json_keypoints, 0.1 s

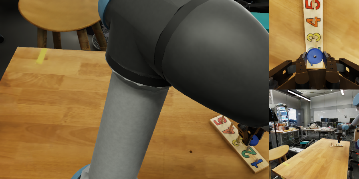R 412 -277 82, 0 0 -100, 55 -84 0, 35. Camera -194 -3 865, 69 7 -72, 10 -99 0
{"arm": {"points": [412.0, -276.7, 201.9, 397.0, -253.8, 81.9, 427.0, -299.8, 82.0]}}

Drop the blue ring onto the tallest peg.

{"arm": {"points": [416.2, -275.3, 202.0, 410.8, -267.1, 82.0, 421.7, -283.8, 82.0]}}
